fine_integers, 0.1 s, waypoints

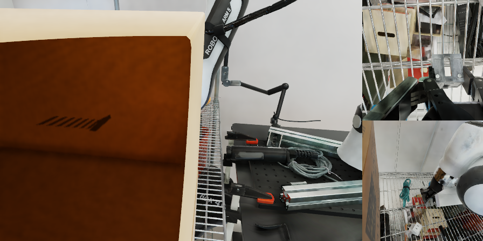R 605 183 77, 3 -1 -100, -2 100 -1, 40. Camera 402 604 482, 16 -88 -45, -98 -17 0
60461,18273,7731,-240,31125,-199,3962

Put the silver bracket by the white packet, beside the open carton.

59379,11032,10004,-660,31420,-124,0
